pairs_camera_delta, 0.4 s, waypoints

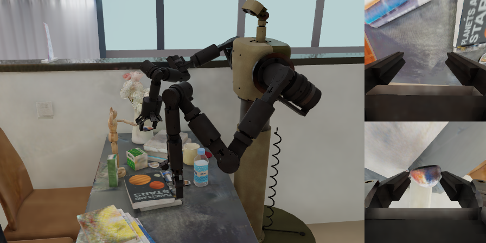R -179 33 1834, -20 70 69, -91 14 -40, 59. L -15 241 1233, 6 94 35, -15 -33 93, 78. Camera 791, 0 -94 -34

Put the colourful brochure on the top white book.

R: position x=+77 y=+2 z=+54 rotation rx=+1.1 ry=+16.7 rz=+6.3 grip=-5 | L: rotation rx=+0.1 ry=+0.0 rz=+0.1
